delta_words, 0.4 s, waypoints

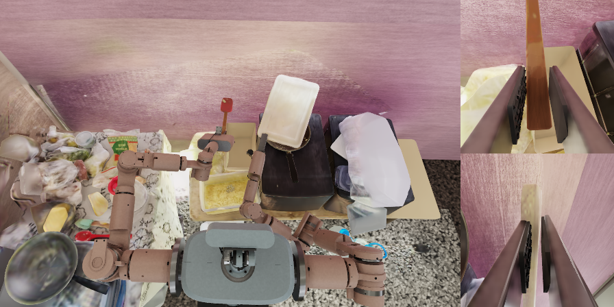R 149 1035 642, 26 -24 93, -10 -97 -22, 7. L -37 1154 736, 18 65 74, 98 -10 -15, 19. Camera 1506, 0 88 48, 100 0 0

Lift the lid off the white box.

R right 2 up 1 away 1 tipaway 0 close 7 L right 63 down 162 near 38 tipnear 2 cw 10 tipleft 1 close 19
